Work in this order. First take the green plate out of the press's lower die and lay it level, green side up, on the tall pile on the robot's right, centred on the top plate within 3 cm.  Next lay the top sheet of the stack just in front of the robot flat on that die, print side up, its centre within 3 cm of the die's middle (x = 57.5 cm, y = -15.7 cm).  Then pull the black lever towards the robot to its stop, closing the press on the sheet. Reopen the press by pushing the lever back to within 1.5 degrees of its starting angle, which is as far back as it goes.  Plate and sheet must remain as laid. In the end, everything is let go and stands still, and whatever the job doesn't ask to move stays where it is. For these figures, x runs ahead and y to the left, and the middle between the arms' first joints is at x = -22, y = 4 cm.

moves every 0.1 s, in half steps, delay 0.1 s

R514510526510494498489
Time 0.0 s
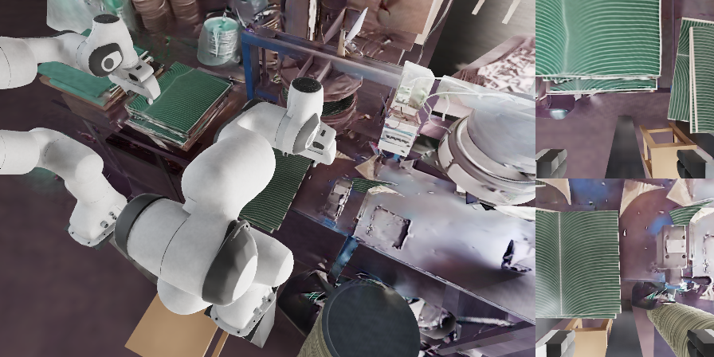C556 R519698399503600501590498456078e465614296 L381700469499600499588500452079e327614368

R529520549520488496489
R538530563524484497500
R543544572525480498495
R542552580527478500489
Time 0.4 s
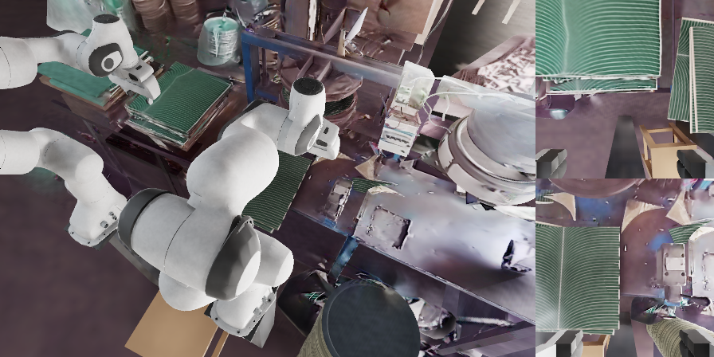C556 R525698407506599513592499460059e468612300 L381700469499600499588500452079e327614368

R538552578526478501500
R539552580527478500496
R542550582527476500489
R541546581525478498500
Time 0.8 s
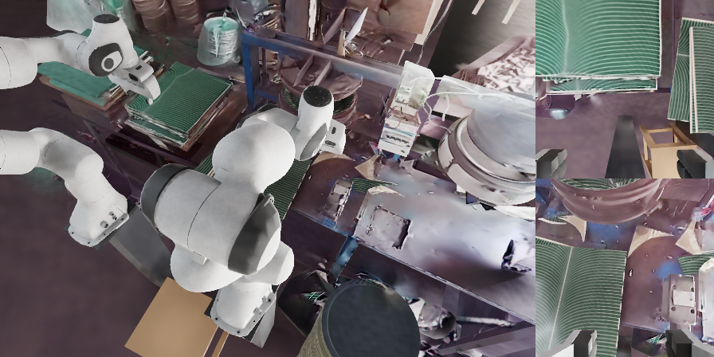C556 R530704417506596529595503470038e476609308 L381700469499600499588500452079e327614368

R545546585525478496496
R550546589527478494488
R548544588525478496500
R552546589525478493496
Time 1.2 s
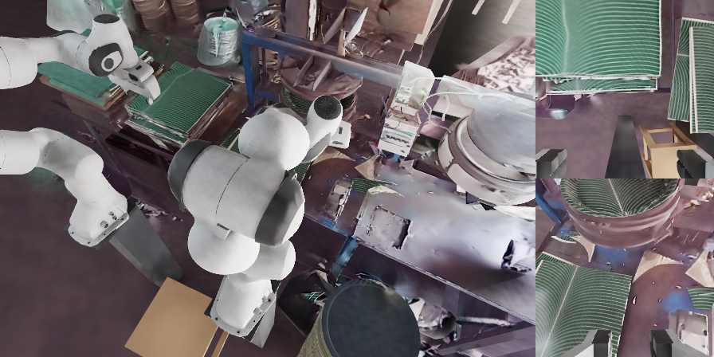C556 R536708428502590543598506481033e484608319 L381700469499600499588500452079e327614368

R552546589524480491489
R544536571516484490500
R542534567515486489507
R546534572518484489489
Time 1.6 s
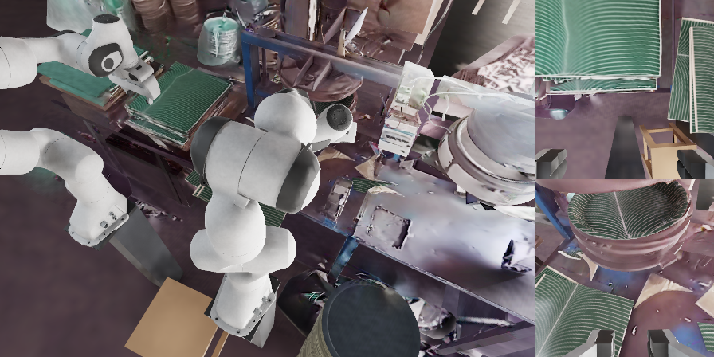C556 R541713438499584554599507490023e490608332 L381700469499600499588500452079e327614368

R550536579523482489489
R551538582522480490500
R541534568516484490505
R538532563512486492489
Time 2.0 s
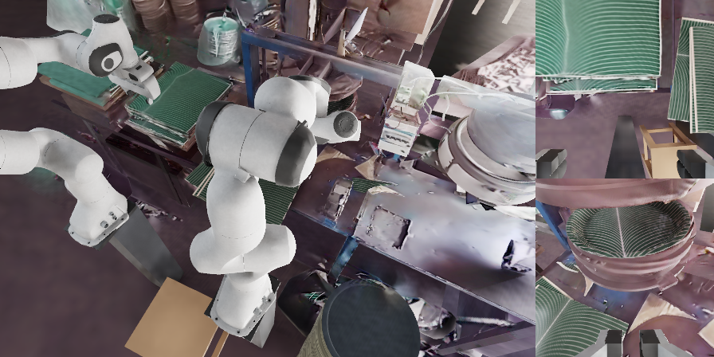C556 R546716446498577564600505498012e489610344 L381700469499600499588500452079e327614368

R533530553512488492489
R530526548512488495500
R531524541511490496500
R528522535510490498500
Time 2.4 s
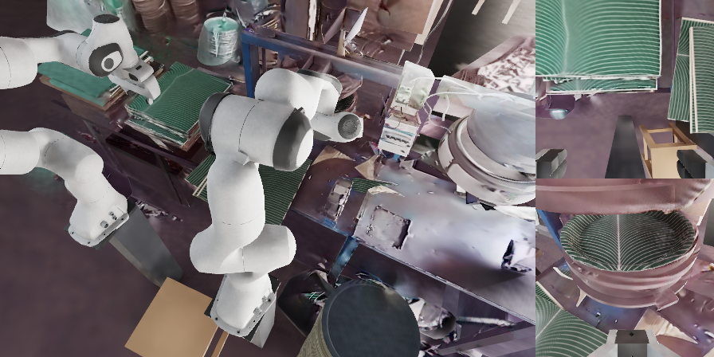C556 R549718452496573568600502503000e489613352 L381700469499600499588500452079e327614368

R523520531508492497500
R520520528508494497500
R517520526507494498500
R517520526507494498500
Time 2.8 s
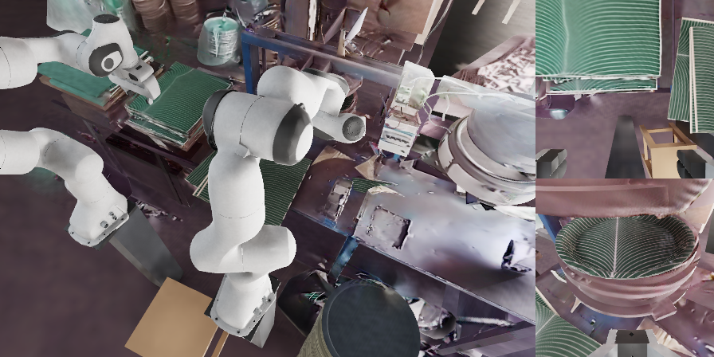C556 R552719456495570571600501506000e490615357 L381700469499600499588500452079e327614368

R514518523507494498500
R513516519504496498500
R509516514
R506514511
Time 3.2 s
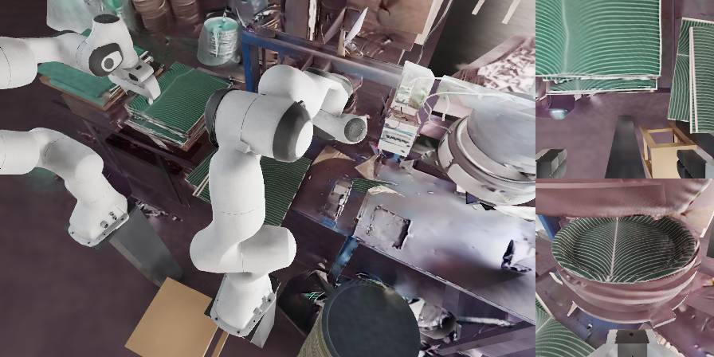C556 R553720457495569572600500507000e490616359 L381700469499600499588500452079e327614368

R505512510
R503512508
R505510507
R505508504
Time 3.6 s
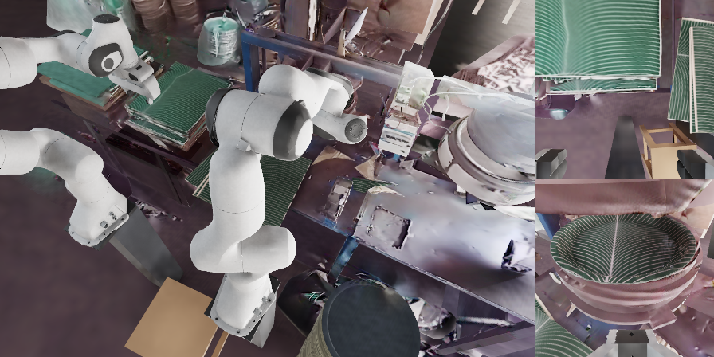C556 R553721458494569572600500508000e490616360 L381700469499600499588500452079e327614368

R503504503
hold
hold
hold
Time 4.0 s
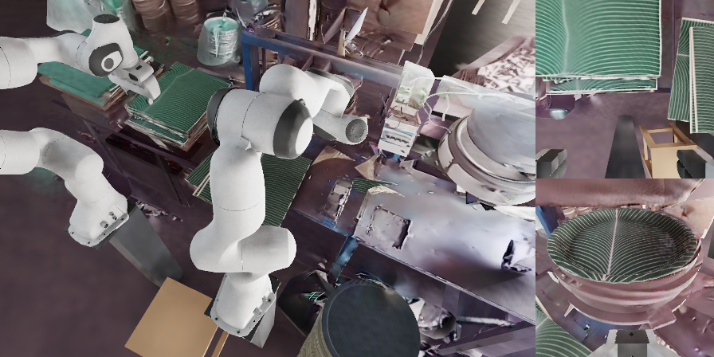C556 R554722459494569572600500508000e490617362 L381700469499600499588500452079e327614368

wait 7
R495500527
R491500559
R492500560
R494508577
R497514585
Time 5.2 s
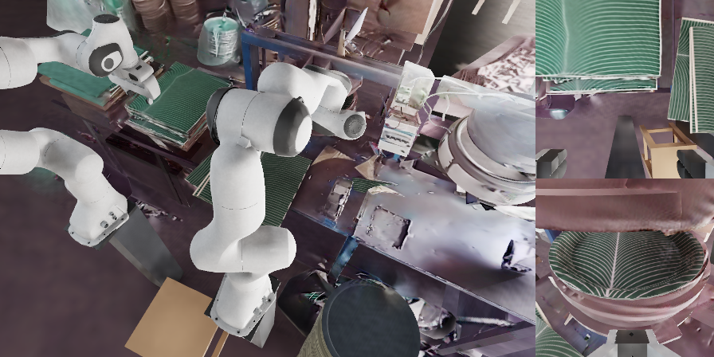C556 R552720465493567573599499510000e490618364 L381700469499600499588500452079e327614368

R500516572
R501518581
R501520584494504500500
R503516569
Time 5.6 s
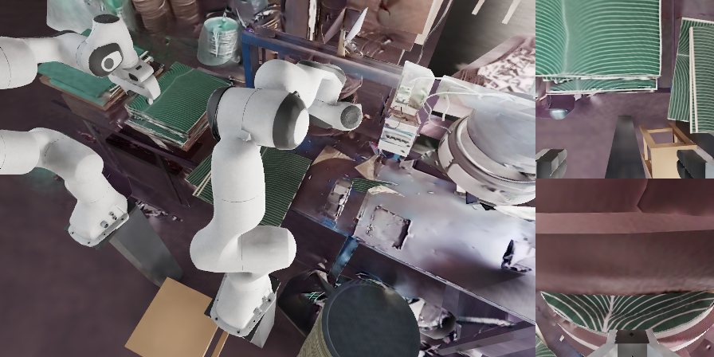C556 R550721475492567574599500510000e489622371 L381700469499600499588500452079e327614368

R502526561494504500500
R503536551493504499500
R505530537493504499500
R505534534491504498500
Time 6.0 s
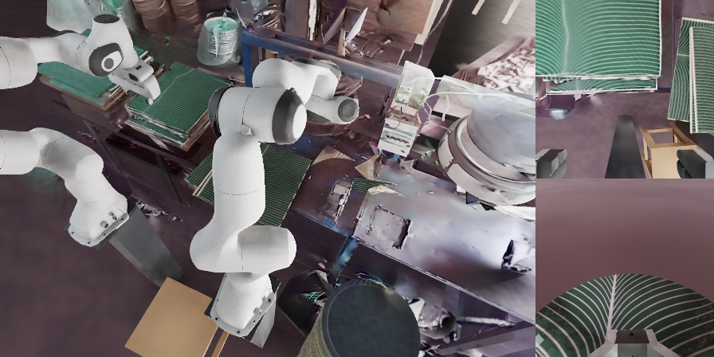C556 R550724482492568573599500511000e489626376 L381700469499600499588500452079e327614368

R508532531491504498500
R507528528493504499500
R508522521493504499500
R508514515494504498500
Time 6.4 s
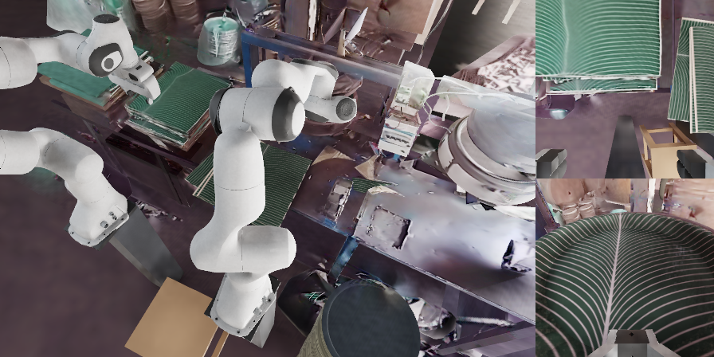C556 R549728485492569572599501511000e488629379 L381700469499600499588500452079e327614368

R508508509496504499500
R506504508496504499500
R507504501490504499500
R507504495483504498500
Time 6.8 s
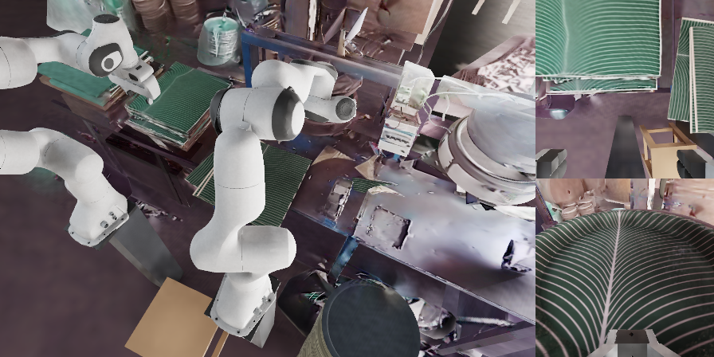C556 R550729485492570571599501510000e488630380 L381700469499600499588500452079e327614368

R508504488479504497500
R508502485477504496500
R506502481478504494500
R504500477477504493500
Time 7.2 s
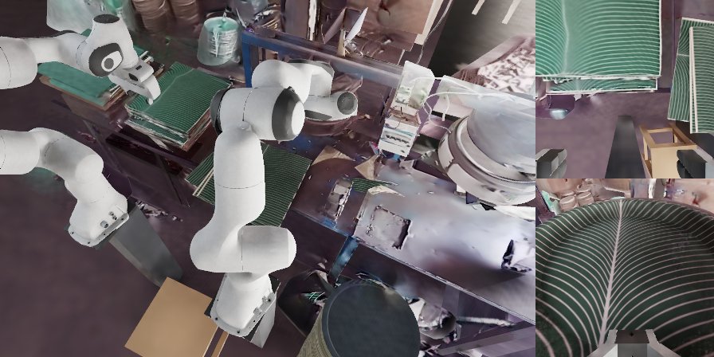C556 R551729484492576564599502511000e488630380 L381700469499600499588500452079e327614368

R502502480481504494500
R502502483488504495500
R500504484493504496500
R499504486493504496500
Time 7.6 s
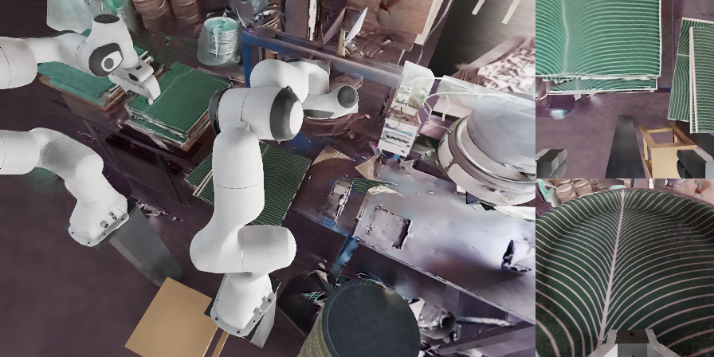C556 R551729484493579560599501510000e487630380 L381700469499600499588500452079e327614368

R499504486493504496500
R499504486493504496500
R499504486495504496500
R501506487
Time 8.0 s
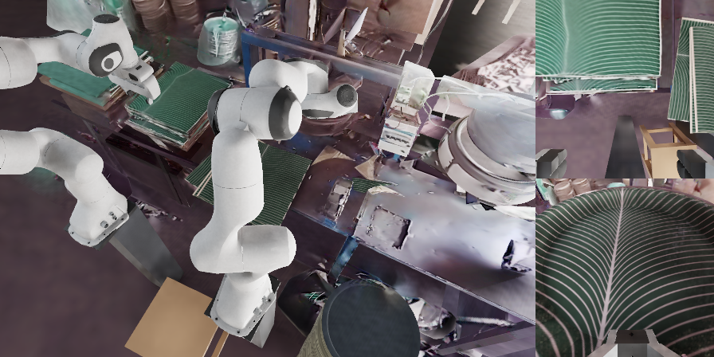C556 R551728483494580559600500509000e487630380 L381700469499600499588500452079e327614368

R499506489
R499506489
R501506490
R501506490
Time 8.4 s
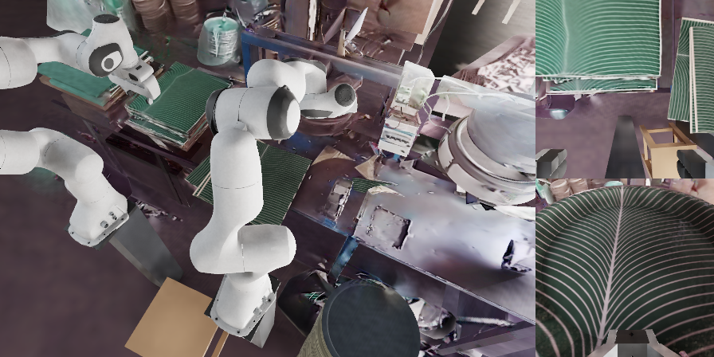C556 R551728483496581559600499508000e486630380 L381700469499600499588500452079e327614368

R501506490
R501506490
R501506490
R501506490
R501506490
R501502487496500502500
R502496483
R500492479494500500500
R501488477
R501484474496498502500
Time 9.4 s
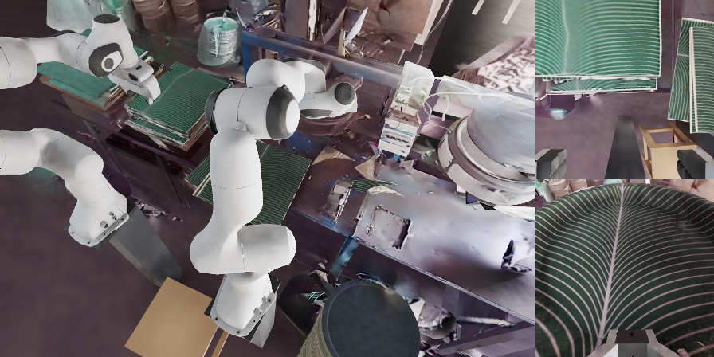C556 R551728482496582557600499508000e486629380 L381700469499600499588500452079e327614368

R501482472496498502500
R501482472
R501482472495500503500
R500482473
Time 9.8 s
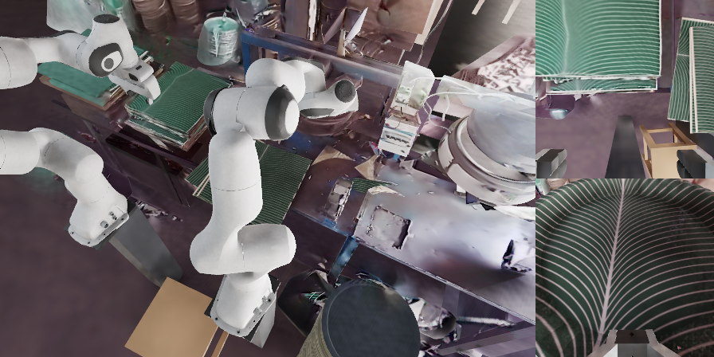C556 R552726480497583555600498508000e485628378 L381700469499600499588500452079e327614368

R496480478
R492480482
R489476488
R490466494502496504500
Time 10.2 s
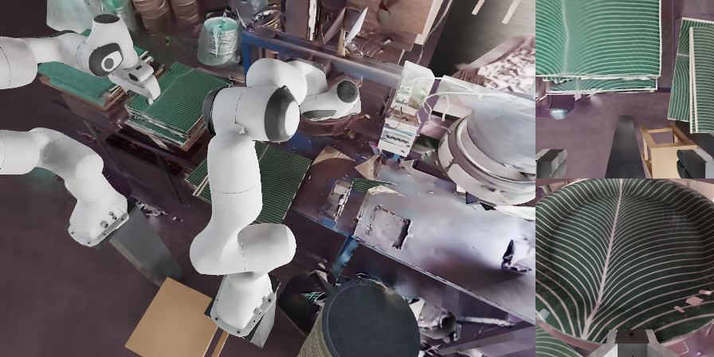C556 R553726475498585553600499507000e485626376 L381700469499600499588500452079e327614368

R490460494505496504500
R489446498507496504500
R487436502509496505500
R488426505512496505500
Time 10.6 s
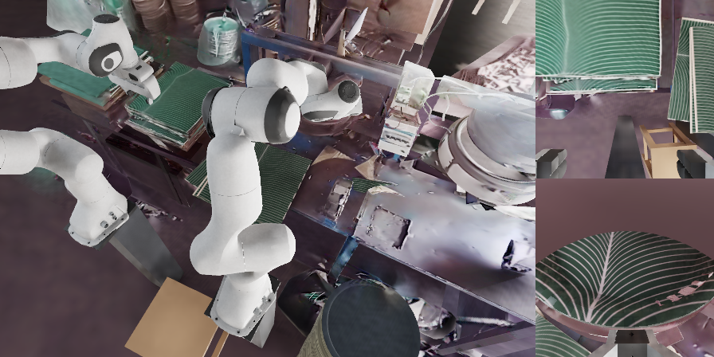C556 R553723473498585552600498507000e485623373 L381700469499600499588500452079e327614368

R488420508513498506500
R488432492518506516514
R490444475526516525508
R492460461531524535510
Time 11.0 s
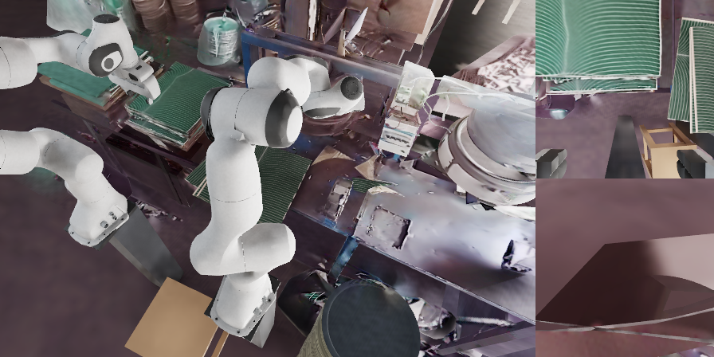C556 R553716471496582557600502503012e486620367 L381700469499600499588500452079e327614368

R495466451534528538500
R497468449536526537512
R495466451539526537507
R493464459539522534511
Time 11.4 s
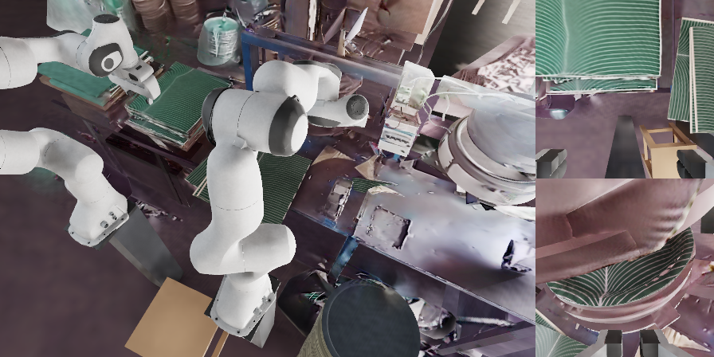C556 R554717461494574567597521486016e488616361 L381700469499600499588500452079e327614368

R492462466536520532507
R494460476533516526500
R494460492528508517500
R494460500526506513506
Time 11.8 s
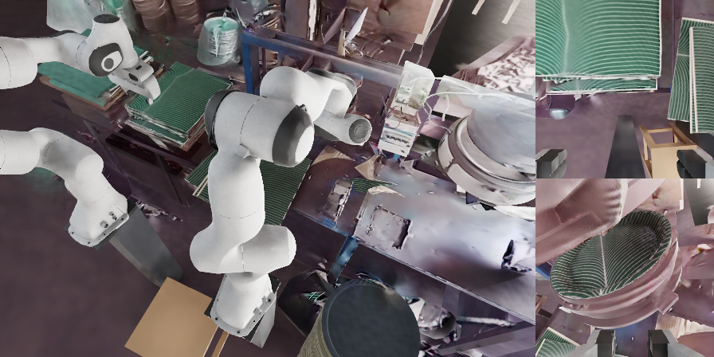C556 R554717454493566575590536477022e490614355 L381700469499600499588500452079e327614368

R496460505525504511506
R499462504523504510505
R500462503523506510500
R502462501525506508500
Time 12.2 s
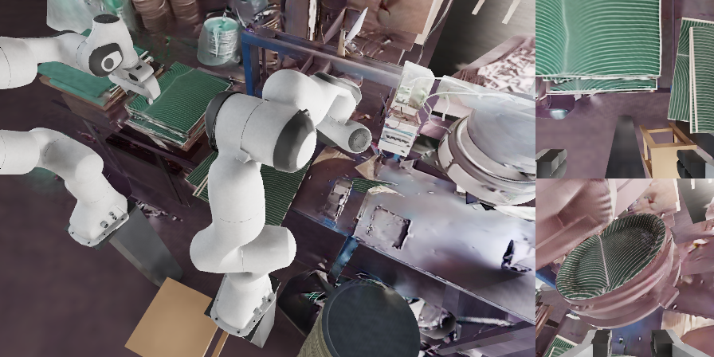C556 R553717451493562578587543474027e491613352 L381700469499600499588500452079e327614368

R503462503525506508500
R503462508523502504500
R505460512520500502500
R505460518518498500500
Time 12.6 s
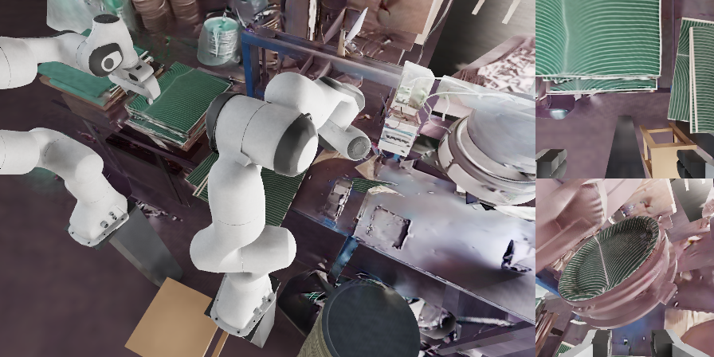C556 R553717449493559580583547472027e492612350 L381700469499600499588500452079e327614368

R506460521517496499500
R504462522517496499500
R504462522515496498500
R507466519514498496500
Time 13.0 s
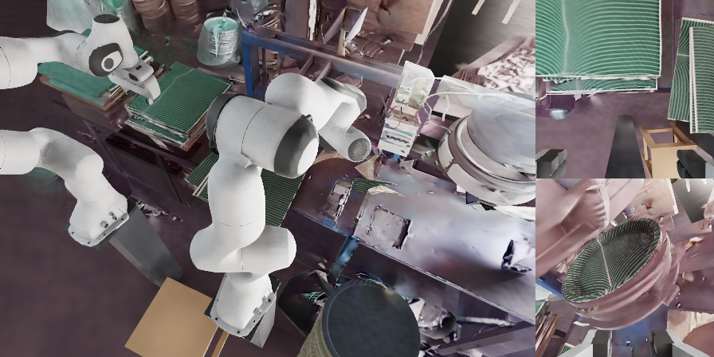C556 R553715449492557582583549474027e492612349 L381700469499600499588500452079e327614368

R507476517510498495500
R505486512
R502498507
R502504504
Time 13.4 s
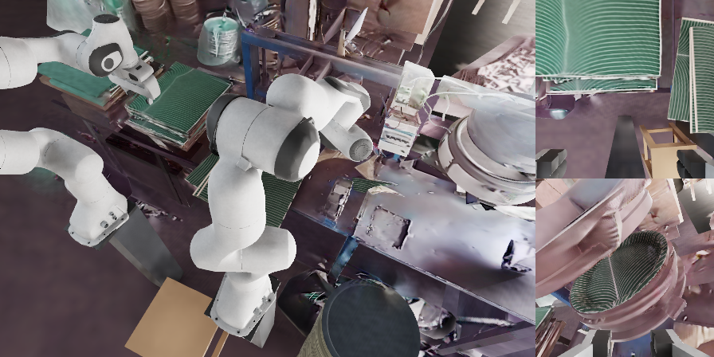C556 R553711451493553585584548477027e492611348 L381700469499600499588500452079e327614368

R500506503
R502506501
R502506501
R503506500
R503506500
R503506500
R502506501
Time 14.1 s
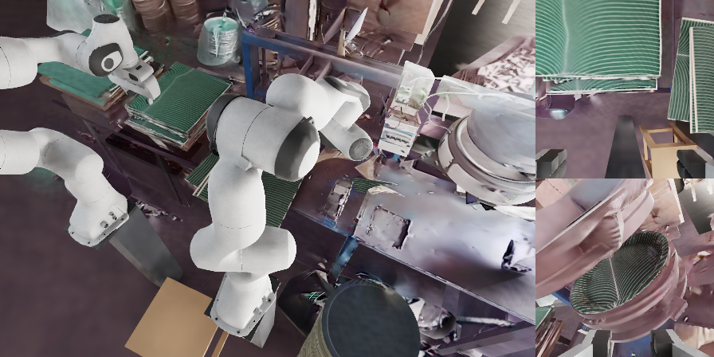C556 R553711451492553585585548477027e492612348 L381700469499600499588500452079e327614368

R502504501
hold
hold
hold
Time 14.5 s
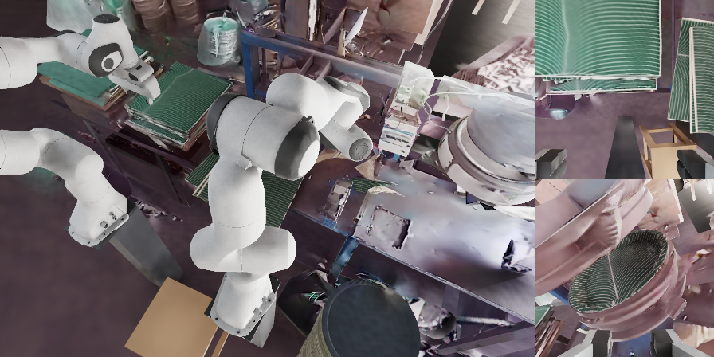C556 R553712451493553584585548477027e492612349 L381700469499600499588500452079e327614368

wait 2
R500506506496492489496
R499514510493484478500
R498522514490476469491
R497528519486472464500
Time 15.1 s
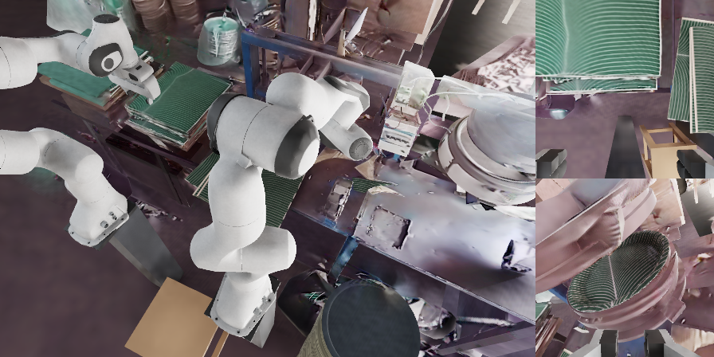C556 R554713452492554584589542481020e492612350 L381700469499600499588500452079e327614368

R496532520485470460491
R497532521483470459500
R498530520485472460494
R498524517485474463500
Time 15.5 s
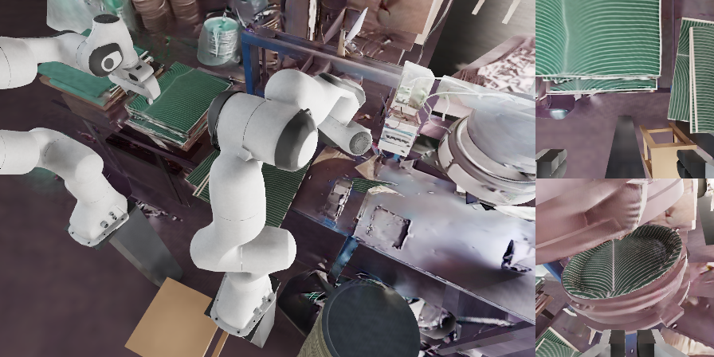C556 R553717455491560580597524493008e492614355 L381700469499600499588500452079e327614368

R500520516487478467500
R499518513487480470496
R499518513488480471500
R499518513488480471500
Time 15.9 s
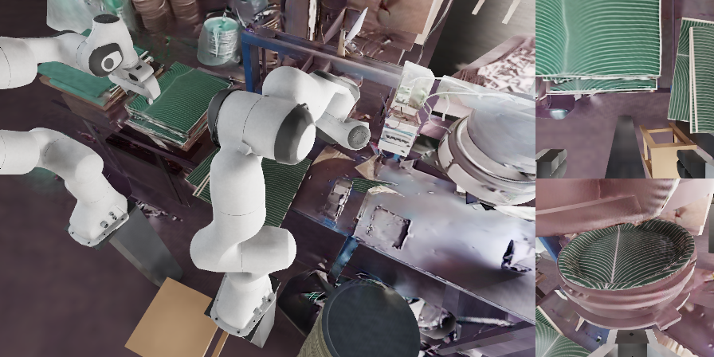C556 R553720457492564576599510502000e491615358 L381700469499600499588500452079e327614368

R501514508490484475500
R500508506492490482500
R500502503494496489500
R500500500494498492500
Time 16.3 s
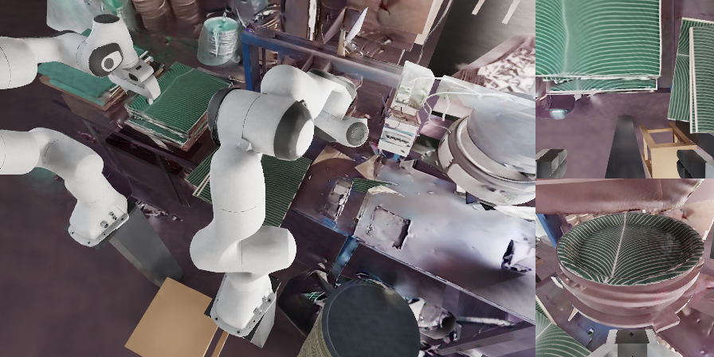C556 R553722458493567574600502508000e491616361 L381700469499600499588500452079e327614368

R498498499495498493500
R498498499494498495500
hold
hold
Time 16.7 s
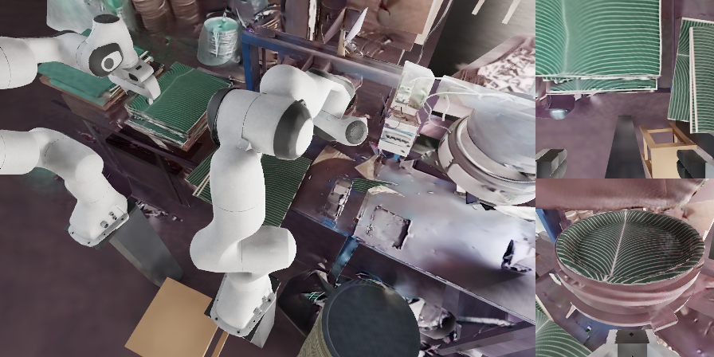C556 R553722458494568573600500509000e490617361 L381700469499600499588500452079e327614368

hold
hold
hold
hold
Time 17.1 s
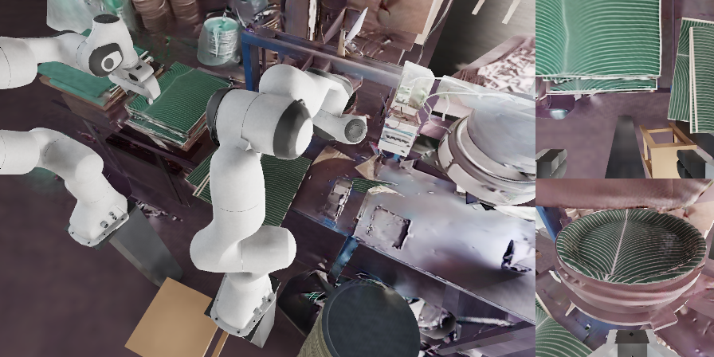C556 R553722458494569572600499509000e490617361 L381700469499600499588500452079e327614368

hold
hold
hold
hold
